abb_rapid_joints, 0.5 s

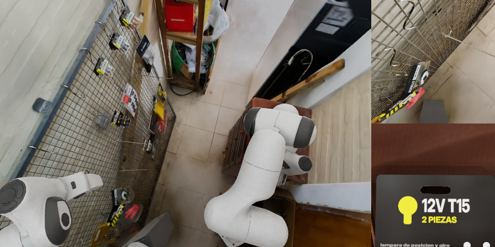R joints -42 66 -27 -122 101 154 -149, 32 -640 31, 2 1 -100, 61 -79 0, 55. L joints 1 -39 -1 -159 0 119 45, 321 233 501, -2 0 -100, 1 -100 0, 78. Camera 169 -118 1219, 29 -13 -95, -44 -90 -2
T_ROB_R: MoveAbsJ [-41.5,66.2,-27.4,-121.9,101.2,153.6,-148.6], vmax, fine, tool0;
T_ROB_R: g_MoveTo 55.3;
T_ROB_L: MoveAbsJ [1.1,-39.5,-0.7,-159.3,-0.1,118.9,45.0], vmax, fine, tool0;
T_ROB_L: g_MoveTo 78.0;

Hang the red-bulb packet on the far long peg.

T_ROB_R: MoveAbsJ [-40.8,69.9,-27.3,-119.0,102.9,153.8,-148.1], vmax, fine, tool0;
T_ROB_R: g_MoveTo 56.0;
